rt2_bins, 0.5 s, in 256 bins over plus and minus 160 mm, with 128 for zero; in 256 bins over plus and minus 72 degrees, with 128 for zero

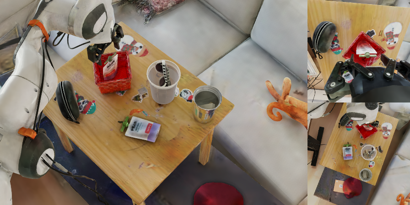R 710 156 136, 1 -1 -100, 99 -10 1, 88. Camera 134 -441 1180, 42 29 -86, 57 -82 0

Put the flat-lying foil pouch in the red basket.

0 78 72 106 97 128 147 2
